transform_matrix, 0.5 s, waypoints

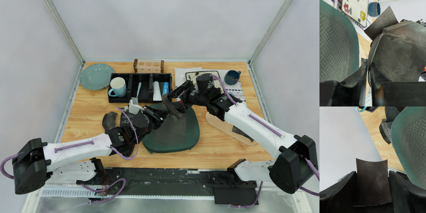R 286 -15 237, 47 70 -54, -42 -36 -83, 45. L 237 1 213, 84 -47 -28, 12 -35 93, 6. Camera -112 13 856, 51 2 -86, 2 -100 -1
right matrix: 0.776 -0.417 0.473 0.286 -0.619 -0.363 0.697 -0.015 -0.119 -0.833 -0.540 0.237; gripper: 0.045
left matrix: 0.533 0.117 0.838 0.237 0.813 -0.346 -0.469 0.001 0.235 0.931 -0.280 0.213; gripper: 0.006

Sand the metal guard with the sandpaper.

right matrix: 0.796 -0.400 0.455 0.249 -0.590 -0.346 0.729 -0.031 -0.134 -0.849 -0.511 0.225; gripper: 0.000
left matrix: 0.531 0.119 0.839 0.276 0.816 -0.341 -0.468 0.030 0.231 0.933 -0.278 0.217; gripper: 0.000
